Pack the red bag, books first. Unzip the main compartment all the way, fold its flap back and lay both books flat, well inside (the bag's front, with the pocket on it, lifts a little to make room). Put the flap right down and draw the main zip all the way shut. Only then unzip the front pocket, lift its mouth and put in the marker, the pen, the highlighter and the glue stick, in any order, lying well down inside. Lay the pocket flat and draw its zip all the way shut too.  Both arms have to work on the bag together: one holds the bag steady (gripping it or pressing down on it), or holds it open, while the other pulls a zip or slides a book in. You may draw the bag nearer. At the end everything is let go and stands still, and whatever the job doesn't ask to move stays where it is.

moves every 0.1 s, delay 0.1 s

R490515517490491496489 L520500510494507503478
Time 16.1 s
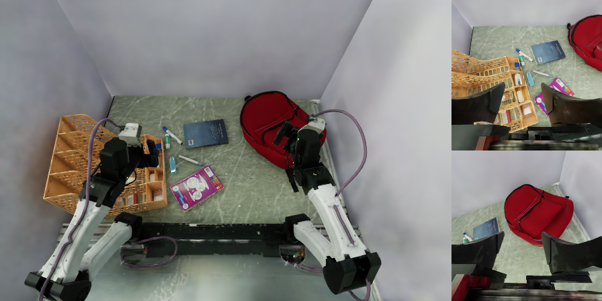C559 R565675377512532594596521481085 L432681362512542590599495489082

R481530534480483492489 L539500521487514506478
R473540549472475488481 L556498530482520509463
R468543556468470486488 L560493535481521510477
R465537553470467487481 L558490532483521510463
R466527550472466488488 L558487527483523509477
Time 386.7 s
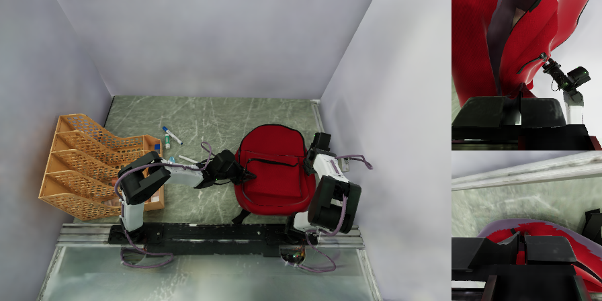C559 R602726369546584527500531405009 L536719354578552534537417543000

R495501500 L483527493495500511500
R495501501 L483527493495500511500
R496500503 L484527493495500511500
R496501503 L484527493495500511500
R496501503 L484527493495500511500
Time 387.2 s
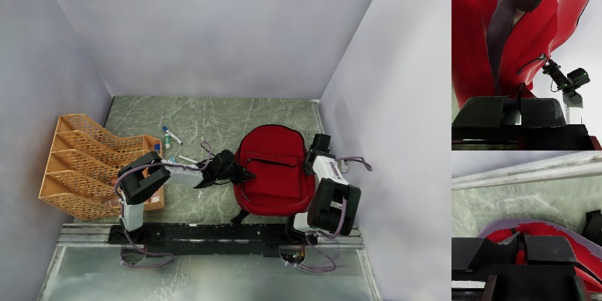C559 R601726368546584528500532405009 L536719354578552534537417543000

R496501503 L484527493495500511500
R496501503 L484527493495500511500
R496501503 L484527493495500511500
R496502500 L484527493495500511500
R497503497 L484527493495500511500
R497504495 L484527493495500511500
R497504494 L484527493495500511500
R497504495 L484527493495500511500
R497504495 L484527493495500511500
R498505496 L484527493495500511500
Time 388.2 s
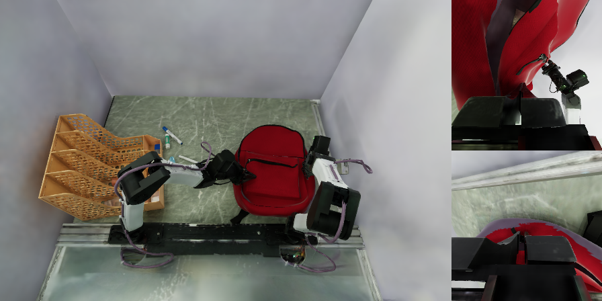C559 R601726368547583531500534406009 L536719354578553534537417543000

R498505496 L484527493495500511500
R498505497 L484527493495500511500
R498505497 L484527493495500511500
R498505497 L484527493495500511500
R498505497 L484527493495500511500
R499502498499500501514 L484526493495500511500
R501500500500501500505 L484527493495500511500
R501500500500501500517 L484527493495500511500
R510498503501503496508 L484527493495500511500
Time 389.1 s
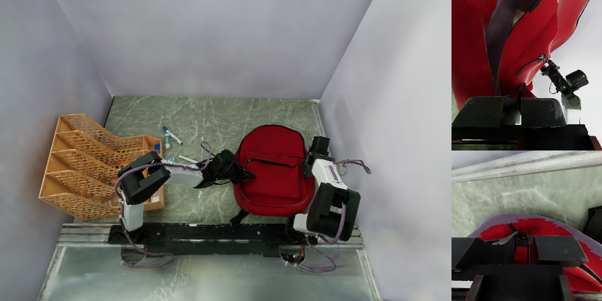C559 R596727367540586531502533406021 L536719354578553534537417543000

R515497503502505494509 L484527493495500511500
R517495504502505493500 L484527493495500511500
R517496504502505493500 L484526493495500511500
R517496504502505493500 L484527493495500511500
R517496504502505493500 L484527493495500511500
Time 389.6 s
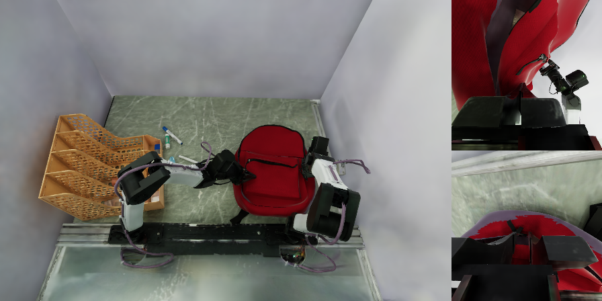C559 R596727366540586531502533406026 L536719354578553534537417543000

R517496504502505494500 L484527493495500511500
R509484499502505495500 L488518495495500511500
R500472493501503496500 L493510496495500511500
R491462488499502499500 L496500498495500511500
R486453487497500501500 L498490499496500510500
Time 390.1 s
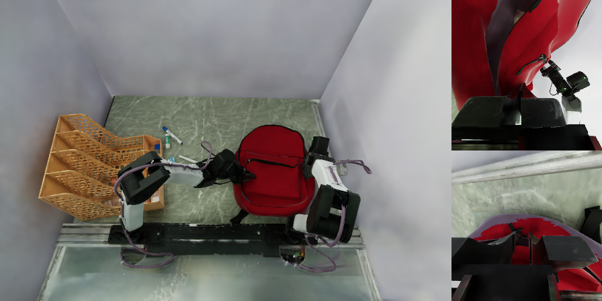C559 R598723365545584530501533406026 L536719354576556533540420544000

R482453488491497506494 L497476500497500508500
R480460484483495510494 L496462501499500505500
R478466479478494513490 L499454513502499503500
R473471476474492516494 L503447526506499501500
R471479474475492517492 L511446542510498498500
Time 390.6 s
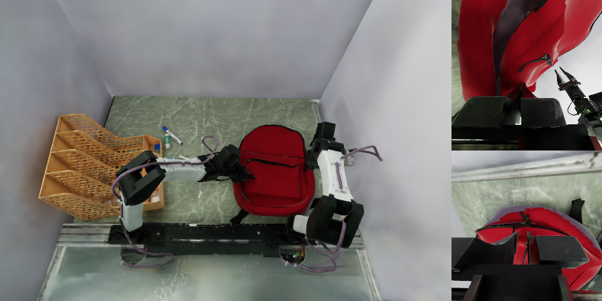C559 R593704364537590521502522403015 L535716356568568528550429550000

R471482474476491516495 L515449553513497495500
R472485474478491515500 L516463556513497496500
R477489479483493512500 L512476541511498497500
R473493480487492510500 L512475541511498497500
R469496479490491509500 L514468544513498496500
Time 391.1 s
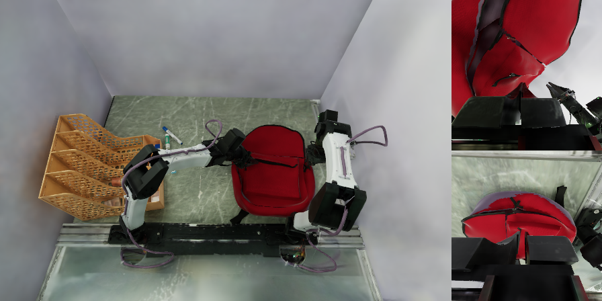C559 R588700360526596508506506400011 L537714369565569533551429548000

R464496480491490509500 L519460555515498495500
R472495484493492508500 L516460547514498494500
R470501482495492507500 L514464546514498495500
R465506479496492507500 L514468546514498496500
R459511477496491507500 L518467551515497496500
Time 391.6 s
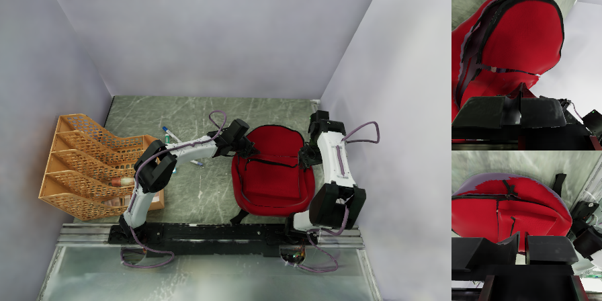C559 R577702355520598504519500402011 L543713384563567539552426543000

R457518476497491508490 L520475551514497495500
R460523479497493507490 L520484546512498495500
R471528485498496506495 L521494537510499495500
R481529493499499505500 L522499530509499494500
R490520498500502504500 L516490522509499493500
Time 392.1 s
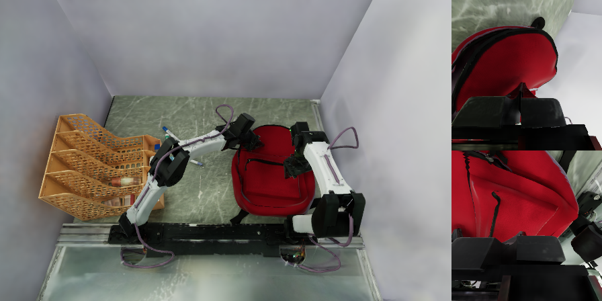C559 R567711349516599502529497404000 L548722394561568542554426541000

R493510501501502504500 L512484518509499492500
R493502501501501504500 L508493515509499493500
R494501498500501503500 L506500514508499494500
R494501495498501503500 L504505511507499495500
R494501494498501503500 L502509510506499496500
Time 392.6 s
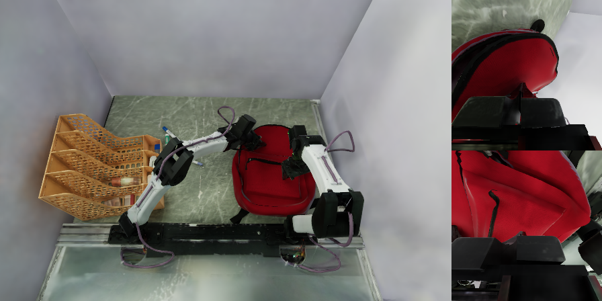C559 R567714350515599504528500404000 L551721396564563545550422538000

R495500494498501503500 L501510509505499498500
R496500495 L499513508504498499500
R497499496 L498516507503498500500
R499499497 L496519506502498501500
R500499497 L495522505
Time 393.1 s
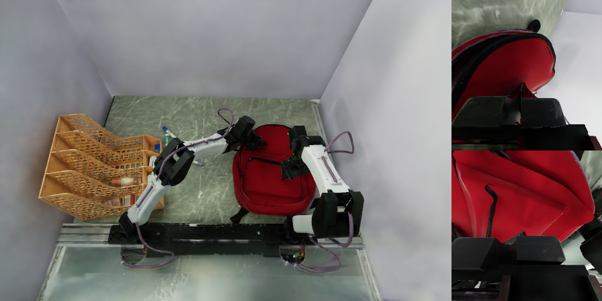C559 R565714350512599504527501404000 L552721397567558546547419535000

R500500497 L494525504501498502500
R501500498 L494526504501498503500
L493526503500498504500
L492526503499498505500
L492526503499498505500
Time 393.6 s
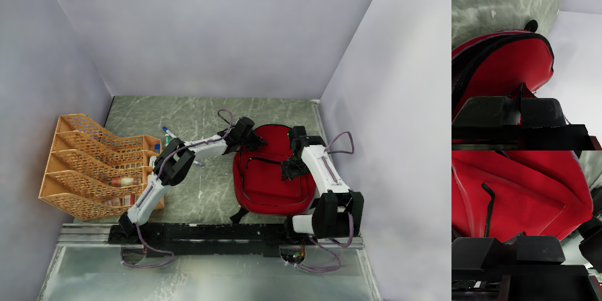C559 R565714349512599503527500404000 L553721397568555548544417533000

L492526503499498505500
L492526503498498505500
L492526502498498506500
L491526502498498506500
L491526502498498506500
R500503500 L491526502498498506500
R500506500 L491527502498498506500
R500508500 L491527502498498506500
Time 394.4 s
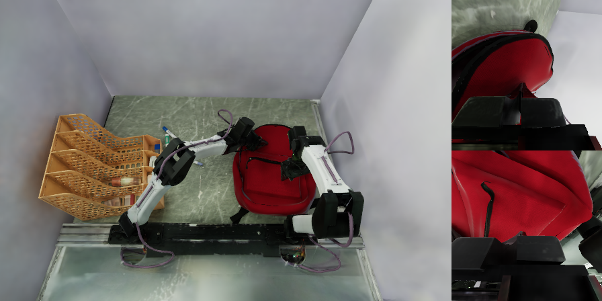C559 R565714348512599502527498404000 L553721397569555548544416533000

R500509502 L491526502498498506500
R500509505 L491526502498498506500
R500509506 L492526502498498506500
R500509506 L491527502498498506500
R500510507 L491527502498498506500
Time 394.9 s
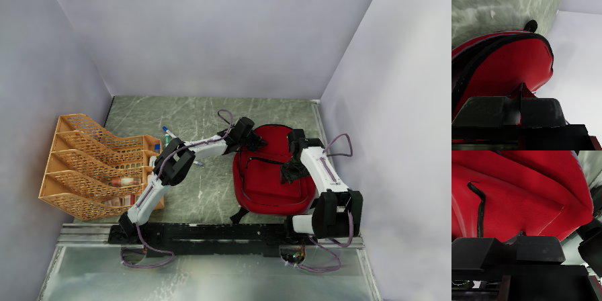C559 R565717347512599501527497404000 L553721397569555548544416533000

R500508507 L491527502498498506500
R500509507 L491527502498498506500
R500510507 L491527502498498506500
R500513507 L492526502498498506500
R500500500500500500500 L491526502498498506500
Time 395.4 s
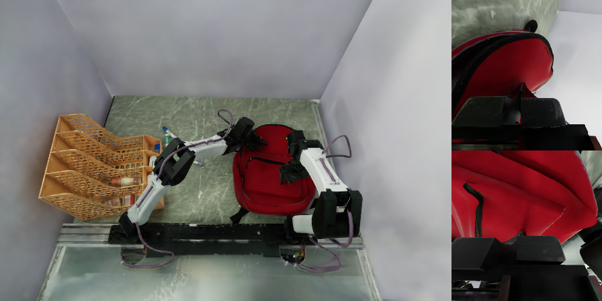C559 R565718347512599501527498404000 L553721397569555548544416533000

L491526502498498506500
L492526502498498506500
L492526502498498506500
R501504502 L491528503498498506500
R501508503500498500500 L490530503498498506500
R503508505500496500500 L487530503498498506500
R505507506500493500500 L485530503498498506500
R509507509500490500500 L481530503497498507500
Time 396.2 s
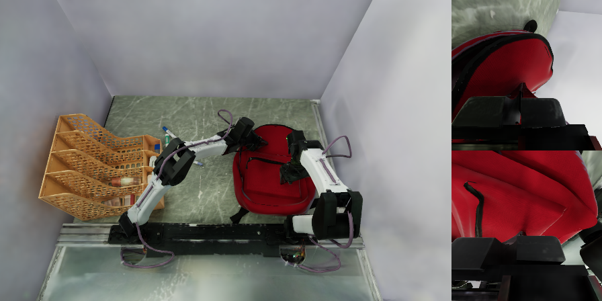C559 R565718347512599502530499405000 L553721398570553548543415532000

R512508512500486500500 L476530503496498509500
R516507516500484499500 L472529503495497511500
R519507520500481497500 L467529503494496513500
R523507525501479495500 L463529502493495515500
R528507530503478494500 L459528501492495516500
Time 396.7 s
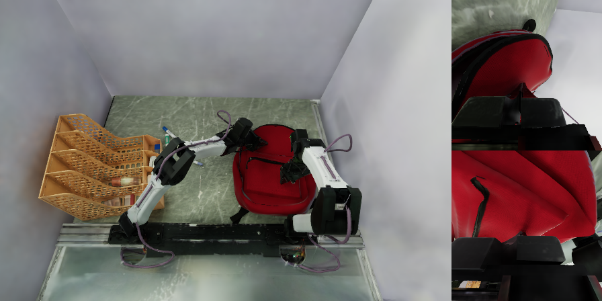C559 R565719348504600499549497413000 L552722397570553547542415532000

R531506536506478493500 L456528500491494516500
R535506541508477492500 L454527499491494517500
R538507548510476490500 L454526497492494516500
R540507554512476489500 L456525495493494514500
R540507556513475489500 L458523491495495513500
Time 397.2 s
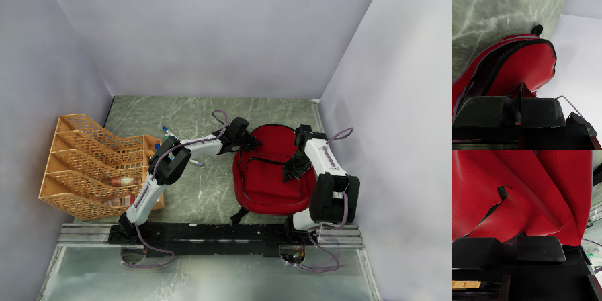C559 R569718351498600496568498427000 L545723396567558546546419537000

R538508557514474489500 L461522489496496512500
R538508558516474490500 L464520485497497511500
R539509561517474490500 L467518482497498510500
R539509564519475490500 L470516479498499510500
R537509565519474490500 L473514478498500509500
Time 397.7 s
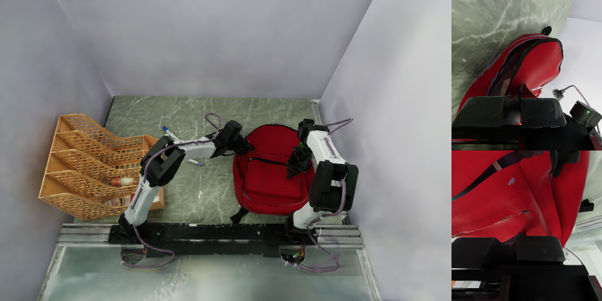C559 R573718356496600494588501453000 L536725391564562546548422540000

R533510563518474491500 L477512476499501508500
R532510566519475491500 L480511473499502508500
R532510569521476491500 L482511469498503508500
R530510567522482491500 L486512474497503508500
R529511569523482491500 L488512472497504508500
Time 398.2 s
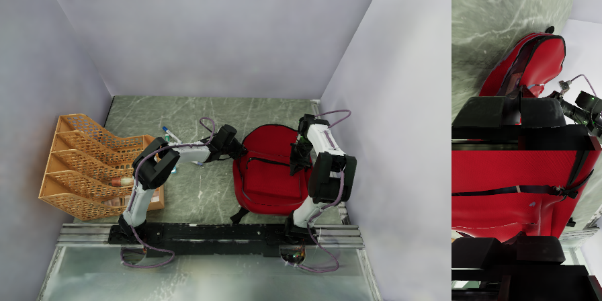C559 R575718358494599491597504476000 L532724387563561548547421539000

R527511570523482492500 L491512469497506508500
R527511568523486492500 L492512469497506508500
R526511567524491491500 L493512472496506508500
R525511568525490492500 L495513469496507508500
R524511568524492492500 L496512469496507507500
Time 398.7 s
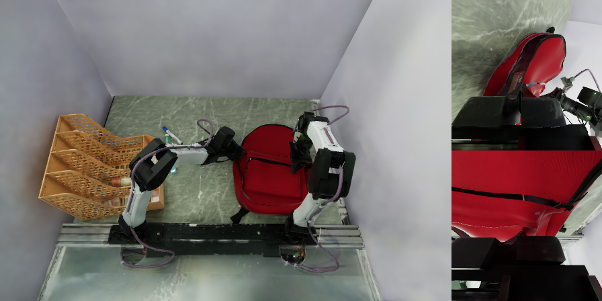C559 R577718360493599490599506491000 L529727384560564548550423540000

R524511568524493492500 L497510470496507507500
R522512568524492492500 L505495476500507501500
R520512567524491494500 L515479483504507496500
R519512567523490494500 L515473488505506493500
R519512566523491494500 L513471495506505493500
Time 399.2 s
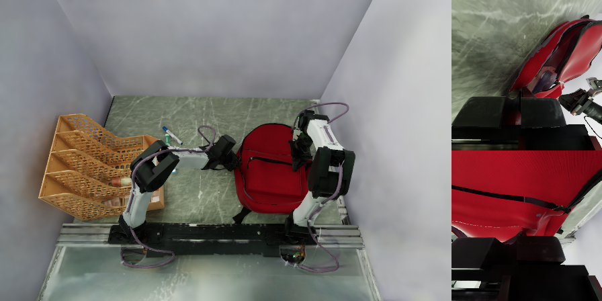C559 R578717363494599491600506499000 L526735376555573541559431543000

R518512567523491494500 L511471494506505493500
R517513567523490495500 L512471491505505493500
R516513568523490495500 L512471489505505494500
R516513566523492495500 L511472489505505494500
R515513565524494495500 L511472491505505494500
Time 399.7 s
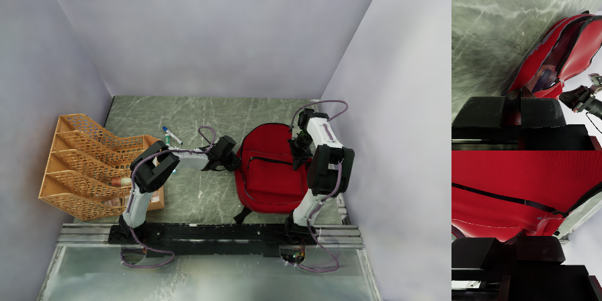C559 R579717364494599491600506506000 L527735375557572541558430542000

R515513563524496495500 L509473493504504494500
R515513563524496495500 L509473494504504495500
R515513563524497495500 L509473494504504495500
R515513563524497495500 L509473494504504495500
R514513563524497495500 L508474495504504495500
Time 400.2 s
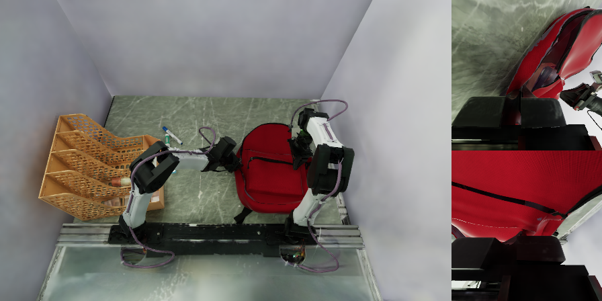C559 R579717364494599491600507507000 L527734373557572540559430541000

R514513563524497495500 L508477500504502495500
R514513563524497495500 L508479504504501494500
R515513562524497495500 L509482507504500494500
R515513562524498495500 L509483507504500494500
R514513562524498495500 L509484507504500494500
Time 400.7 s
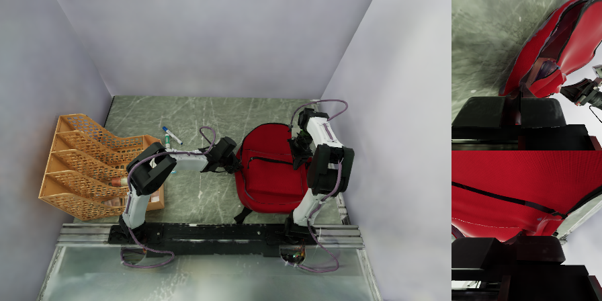C559 R579717364494599491600506507000 L527732371558572539560431539000

R514513562524497495500 L508484507503500494500
R514513562524497495500 L508484507503500494500
R514513562524498495500 L508485507503500495500
R514513562523498495500 L508485506503500495500
R514513561523498495500 L508486505503500495500
R513513560523498496500 L507487505502500495500
R512513558522498497500 L506489504502500496500
R510514556521498497500 L505491504501500497500
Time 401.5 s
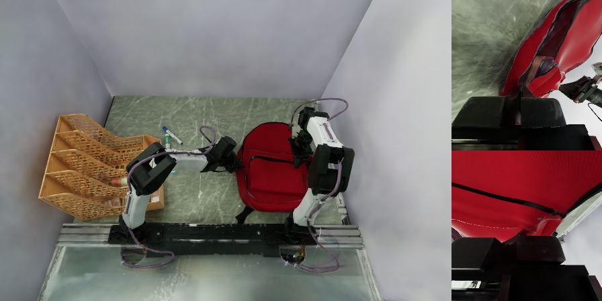C559 R580717366497600493600504508000 L528731372559570540559429537000

R509514555521498498500 L505491503501500497500
R508514555520498498500 L504492503
R509514554520499498500 L504492502
R507510542516499499500 L499493499
R504507529511500499500 L494496496
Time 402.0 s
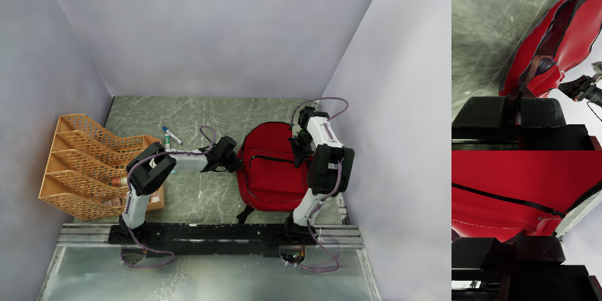C559 R581717367499600495600502509000 L528730372560569540558428537000

R501504516505500501500 L488498494
R499501504501500501500 L484499490
R499490502500500502500 L479497487
R498479500499500502500 L476498486
R498468501 L472502484498500503500
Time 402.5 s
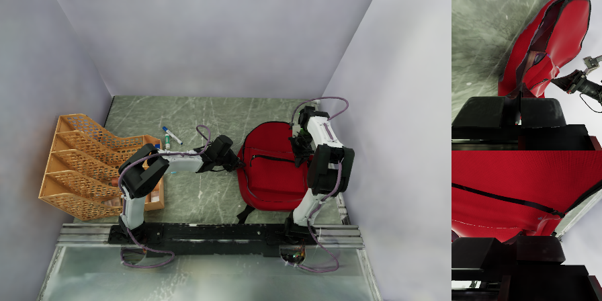C559 R581716367499600494600501509000 L527719371567561542551421533000

R497459502 L462518482495499509500
R488461505503502502514 L449539478490497517500
R488473504502502502507 L451559482487496521500
R489485501501502502506 L457567485487496523500
R492490501 L464573488486496523500
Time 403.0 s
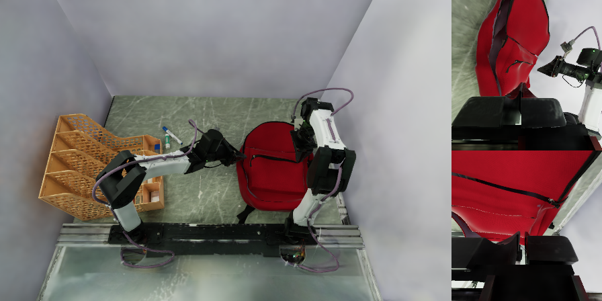C559 R580706368499600494600502509005 L524701369575548546540412525000

R495492503502502502500 L466580487485497524500
R496492505503501501500 L466580488485497524500
R496492507504501501500 L466580488486496524500
R496493506504501501500 L468576488486497523500
R488489507505502501500 L465552485488497520500
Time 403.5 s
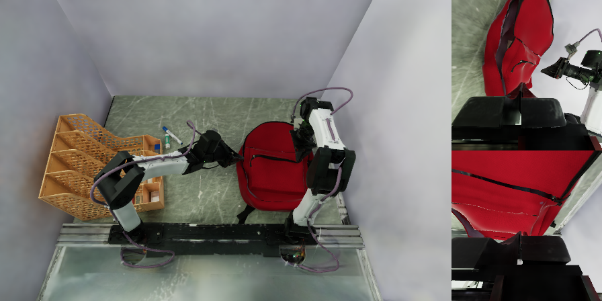C559 R579705368498600495600502507004 L520709367571555544546417530000

R488490505504502501500 L471533487491498516500
R476490509506503500506 L469504487495498510500
R467492511507505500506 L469480486498499506500
R466494510508506499505 L470471486499499503500
R464494514509507499508 L467467486499501504500
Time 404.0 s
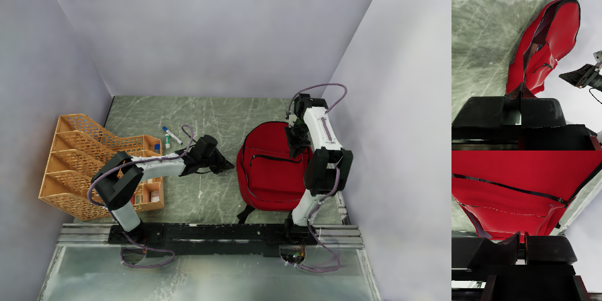C559 R569703370498600498600502506010 L511712364564564542554423535000

R466494516511508499507 L464474485498502506500
R467495519511509499505 L461481483496503508500
R467495520512509499507 L460480482496505509500
R468495521512509499507 L459478481496507509500
R469495522513509498505 L459475481496508509500
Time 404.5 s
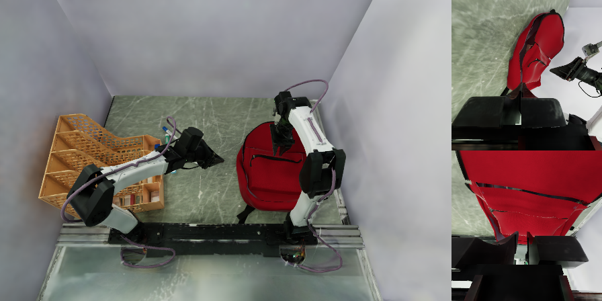C559 R553701373498600506600502499023 L497701364561566544558425533000

R478497519511508498500 L469478484497508506500
R478498520510508497507 L470475483498508506500
R477499521510508497507 L469475481497509506500
R473499523511508497505 L465473481497509507500
R477503521509506497500 L470474483498508505500
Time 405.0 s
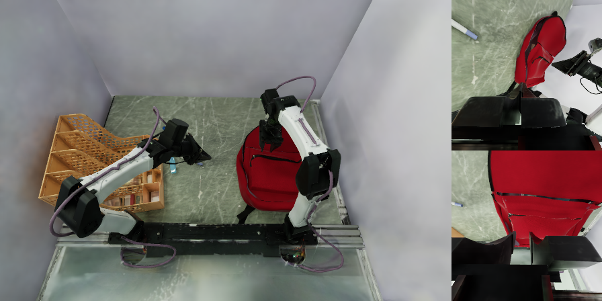C559 R543698376499599515600502494030 L486693364559569542563428529000

R481509519506506497500 L474477481497508504500
R486511517504505497500 L478483479496508504500
R487511516504504497500 L479484481496507504500
R487510515504503497500 L482483482497506503500
R489509514504502498500 L485483482497506502500
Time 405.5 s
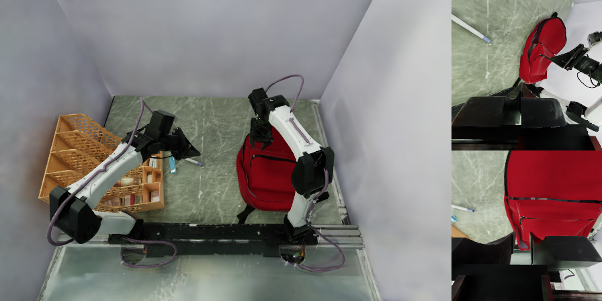C559 R536699378500598518600502490030 L477687363558571540568431525000

R492509515504502498500 L488485483497505502500
R494509514504502498500 L490486484497505501500
R494509514504502497500 L491487485497504501500
R493509514504501497500 L491487485497504501500
R493509514504501497500 L491485485497504500500
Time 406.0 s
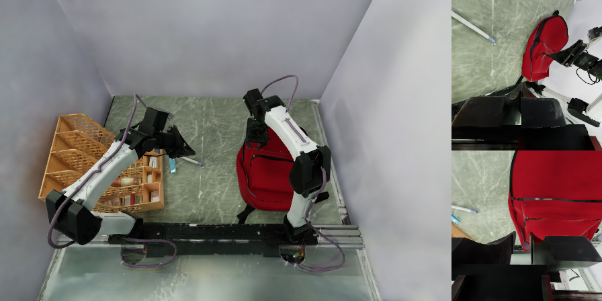C559 R532700378500598518599502489030 L474685362557573538570433523000

R495509514503501498500 L493486486497504500500
R498508514503501498500 L495488486497503500500
R500507513503501498500 L497491486497503499500
R501507512503501497500 L499492486497502499500
R501507512503501497500 L499492486497502499500
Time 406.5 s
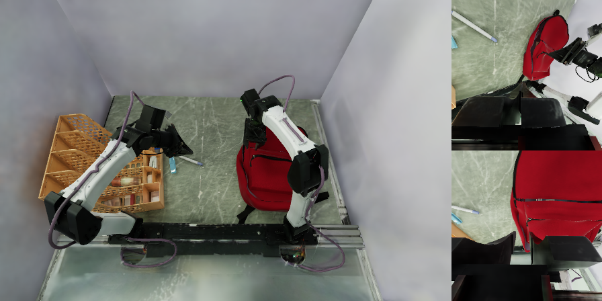C559 R532701379500598518599502489030 L472683362557573538571433522000

R501507512503501497500 L499492487497502499500
R501506511503500498500 L499492488498502499500
R500504508 L500494492
R500501505 L500499495
L500501497
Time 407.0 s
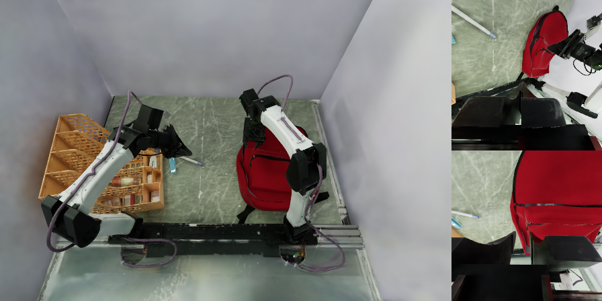C559 R532702382502598521599500488030 L472681359558573536570433522000

L500502499
hold
R501501498
R500501498
R501501498
R501501498
hold
hold
R500501498
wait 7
R502512500498500500500
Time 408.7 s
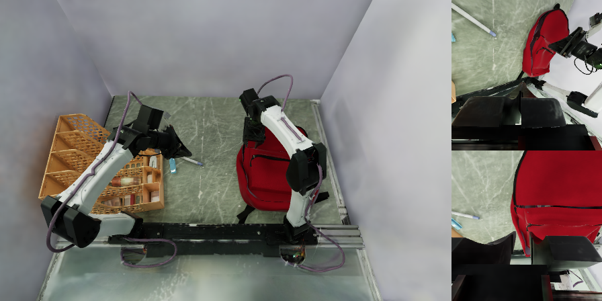C559 R532702382502598522599500488030 L472681358558573535571433522000

R504523502497500500500
R506532505496500500500
R506534508496501501500
R503526509498501502500
R503523510
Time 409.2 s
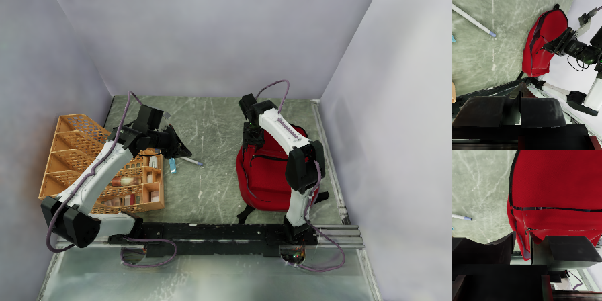C559 R533712382503599517599498490030 L472681359559573536570433522000

R502519510
R502520510
R502520508
R503519508
R502513507
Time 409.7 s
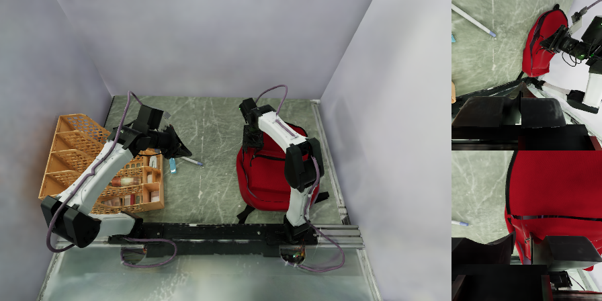C559 R533718383502598517599499490030 L472681359559573536570433522000

R502511507
R503511506
R504513505
R504515504
R504513504
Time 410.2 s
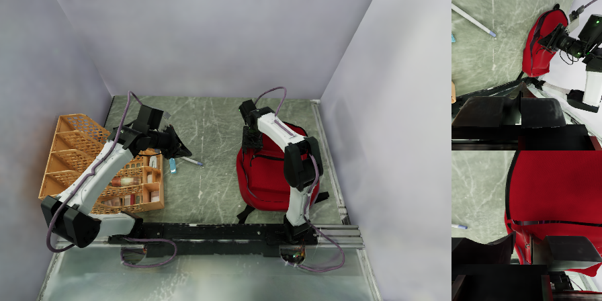C559 R533720384502598518599500490030 L472681359558573535571433522000

R503509504
R503506504
R503505503
R503505503
R504505502
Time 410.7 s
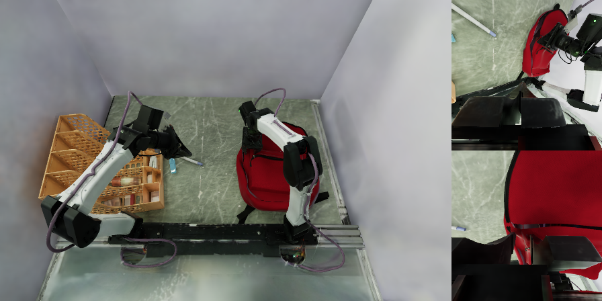C559 R533722385502598518599500490030 L472681358558573535571433522000

R504505502
R502503501
R502502501
R502502501
R502502501
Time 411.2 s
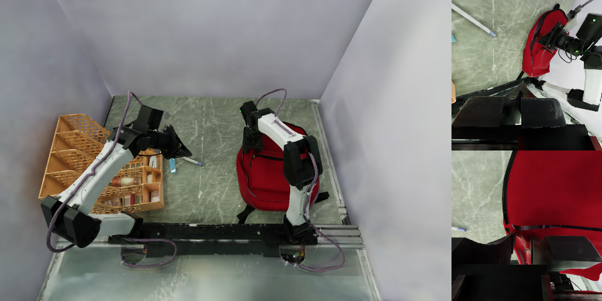C559 R533723385501599517599501489030 L472681358558573535571433522000

R502502501
R502502501
R502501501
R501501501
R501501501
R501501501
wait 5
R501500501
R501499501
R501499501500500499470
R501499501500500499470
R498499501500500501481
R495499502
R495498502
